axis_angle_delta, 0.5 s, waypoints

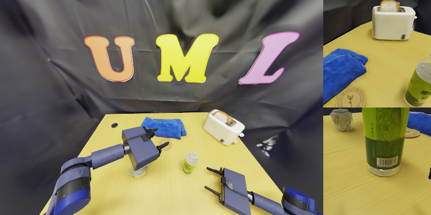R 492 -242 72, 45 87 -18, 89 -46 -2, 82. L 596 6 285, 54 -77 -34, -82 -58 0, 82. Base. Camera 359 -1 650, 78 0 -63, 0 -100 0

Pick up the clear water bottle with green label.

right position: 4.9 6.3 -0.8; rotation: 0.04 -0.47 -0.88 3.1
left position: 0.0 0.0 0.0; rotation: -0.89 -0.45 -0.02 0.1
base: 0.0 0.0 0.0
